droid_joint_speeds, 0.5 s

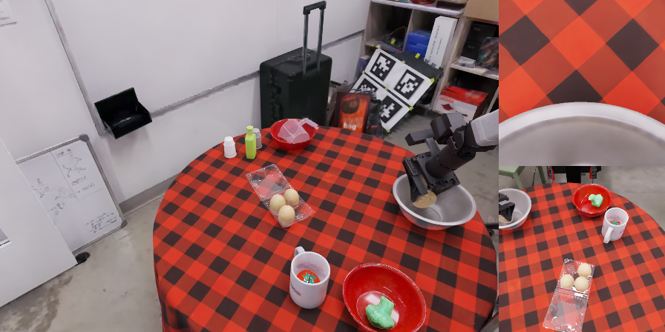R joints -36 133 79 -10 -5 -10, 377 -269 50, 41 -19 -89, -43 -90 0, 61. Camera 196 496 699, 60 -50 -63, -67 -74 -5

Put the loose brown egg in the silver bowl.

[0.01, 0.05, 0.00, 0.05, 0.02, 0.01, 0.25]
